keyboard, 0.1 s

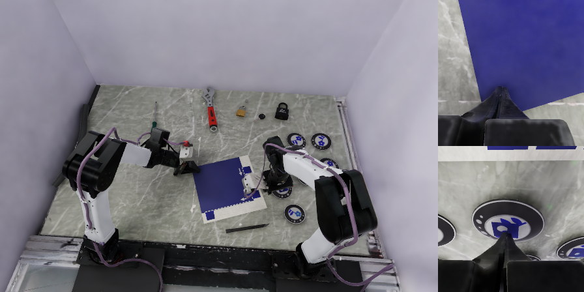R 233 887 386, 0 100 3, -26 -3 97, 0. L -75 900 458, 92 40 -4, -4 0 -100, 0. Camera 920, 1 85 53, 100 -1 0

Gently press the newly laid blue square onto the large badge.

R> a14 r8 w3 i1 j1
